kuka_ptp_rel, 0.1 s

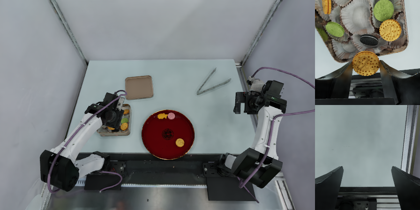R joints -28 69 67 -57 -15 -23, 254 -399 201, 56 0 -83, 1 -100 0, 85. L joints -19 65 49 -55 -11 0, 207 274 120, 37 8 -92, -24 -95 -18, 47. Camera -169 6 959, 51 3 -86, 2 -100 -2

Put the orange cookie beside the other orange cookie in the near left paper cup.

L: PTP_REL {A1 3.43, A2 0.29, A3 -0.47, A4 1.08, A5 0.44, A6 2.70}
L: GRIP(35.6)
